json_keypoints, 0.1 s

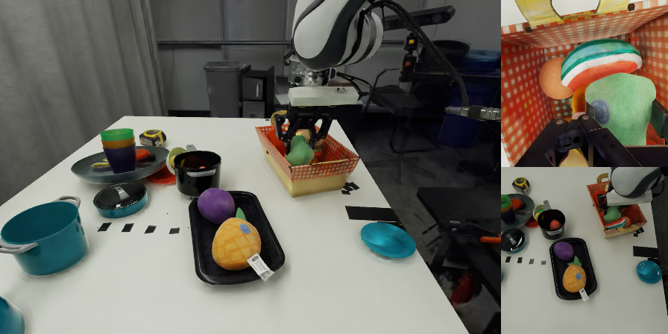R 492 -313 90, 2 1 -100, 98 20 2, 55. Camera 566 340 399, 7 -87 -48, -100 -8 0
{"arm": {"points": [489.6, -313.7, 209.7, 455.1, -320.5, 89.0, 528.7, -305.2, 90.5]}}

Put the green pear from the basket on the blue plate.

{"arm": {"points": [489.9, -314.5, 256.5, 472.5, -317.9, 136.5, 506.4, -310.6, 136.4]}}
